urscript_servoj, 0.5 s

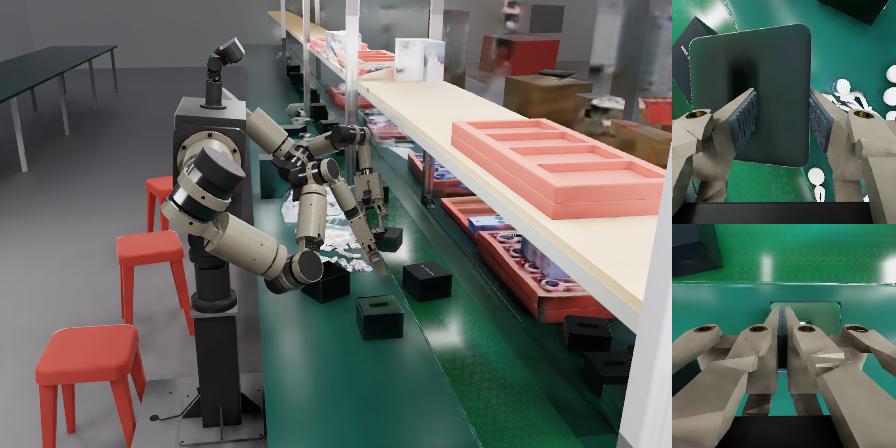R joints 148 -102 41 98 15 -123 -123, 431 -238 157, 44 0 -90, 0 -100 0, 0. L joints -142 -97 140 -78 -45 88 60, 481 109 134, 5 -45 -89, -87 41 -26, 39. Camera 93 -1769 858, 13 93 -34, 99 -14 0
servoj([2.5860, -1.7858, 0.7145, 1.7094, 0.2602, -2.1528, -2.1383]) # right
rq_move(255) # right
servoj([-2.4796, -1.6863, 2.4366, -1.3625, -0.7841, 1.5333, 1.0535]) # left
rq_move(125) # left

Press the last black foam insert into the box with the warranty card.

rq_move(254) # right
servoj([-2.4150, -1.9014, 2.6688, -1.4020, -0.9042, 1.5432, 1.3045]) # left
rq_move(255) # left
